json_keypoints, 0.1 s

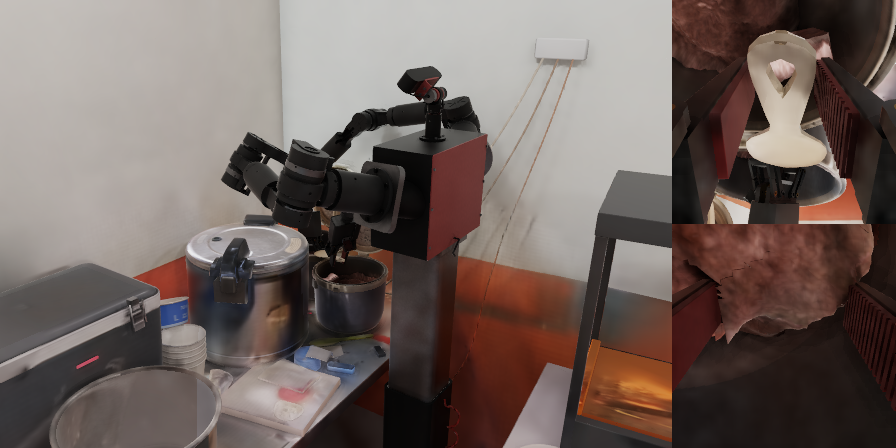R 515 -246 109, -25 15 -96, -96 7 26, 63. L 308 -109 245, 39 -33 -86, 51 86 -10, 33. Camera -763 1386 1045, 55 -76 -34, -81 -59 0
{"right": {"points": [544.9, -264.5, 224.0, 555.0, -249.0, 98.4, 474.8, -243.0, 120.3]}, "left": {"points": [260.4, -69.0, 348.0, 320.9, -86.3, 242.5, 294.2, -131.3, 247.7]}}

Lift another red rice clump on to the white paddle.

{"right": {"points": [544.7, -264.7, 221.9, 555.7, -248.9, 96.0, 473.7, -243.1, 118.4]}, "left": {"points": [264.8, -69.6, 343.1, 319.3, -102.7, 241.0, 308.9, -119.7, 242.9]}}
